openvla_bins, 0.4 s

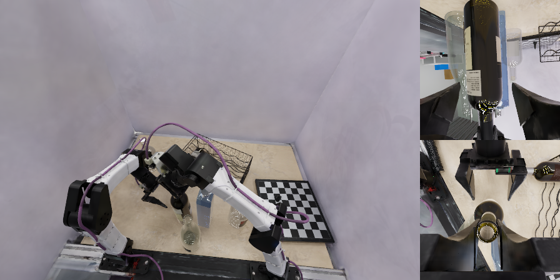R -132 185 624, -55 35 76, 46 -63 63, 28. L -170 243 720, 63 72 30, 47 -66 59, 87. Camera 873, 3 -70 -72

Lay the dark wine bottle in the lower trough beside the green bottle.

128 128 128 128 128 128 0 128 128 128 127 128 128 255
